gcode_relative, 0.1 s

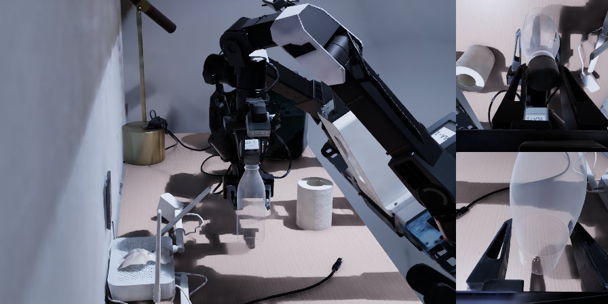R 303 123 92, 12 97 -20, 99 -12 0, 57. L 305 134 201, -1 0 -100, 100 -8 -1, 30. Camera 596 1406 632, -18 -93 -31, -98 19 0

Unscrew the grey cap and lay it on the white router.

T1 G91 G1 X-0.4 Y0.0 Z-0.4 A0.0 B0.0 C0.0 S16.5
T2 G91 G1 X0.7 Y-0.5 Z7.8 A0.3 B-0.1 C-0.5 S0.0
